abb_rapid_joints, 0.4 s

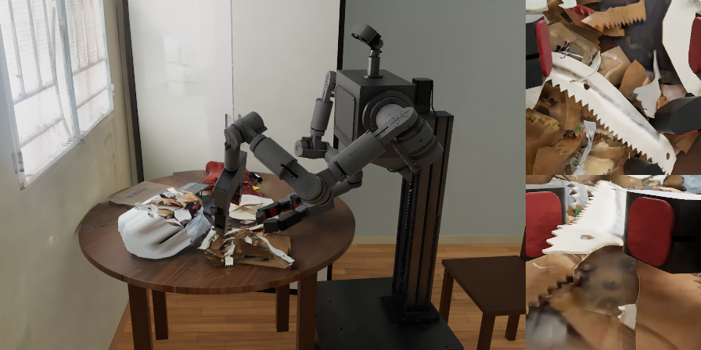R joints -79 86 -14 -91 -71 79 99, 392 -1 38, 90 40 -18, 39 -92 -11, 8. L joints -140 -93 132 -77 -55 87 -27, 505 15 87, 2 -58 -81, -47 -73 50, 106. Camera 561 1777 880, -10 -93 -34, -99 10 0
T_ROB_R: MoveAbsJ [-79.5,86.1,-14.2,-91.5,-71.3,78.7,98.7], vmax, fine, tool0;
T_ROB_R: g_MoveTo 8.5;
T_ROB_L: MoveAbsJ [-139.8,-92.7,132.4,-77.1,-54.8,87.1,-27.0], vmax, fine, tool0;
T_ROB_L: g_MoveTo 106.0;

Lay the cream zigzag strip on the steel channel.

T_ROB_R: MoveAbsJ [-79.2,86.0,-14.1,-93.1,-70.9,79.0,97.2], vmax, fine, tool0;
T_ROB_R: g_MoveTo 1.5;
T_ROB_L: MoveAbsJ [-141.4,-92.3,132.1,-78.1,-56.0,88.9,-28.6], vmax, fine, tool0;
